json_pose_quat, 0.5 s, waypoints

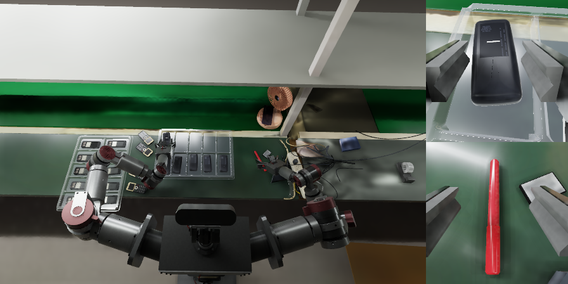R 460 -311 51, 65 27 -72, 39 -92 1, 61. L 581 259 36, 81 9 -57, 11 -99 0, 48. Camera -163 -8 1319, 50 -1 -87, 1 -100 2
{"right": {"position": [0.460, -0.311, 0.051], "rotation": [0.072, -0.908, -0.184, -0.370], "gripper": 0.061}, "left": {"position": [0.581, 0.259, 0.036], "rotation": [0.024, -0.886, -0.047, -0.461], "gripper": 0.048}}

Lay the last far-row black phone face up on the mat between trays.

{"right": {"position": [0.461, -0.311, 0.051], "gripper": 0.062}, "left": {"position": [0.579, 0.259, 0.017], "rotation": [0.025, -0.886, -0.047, -0.461], "gripper": 0.051}}
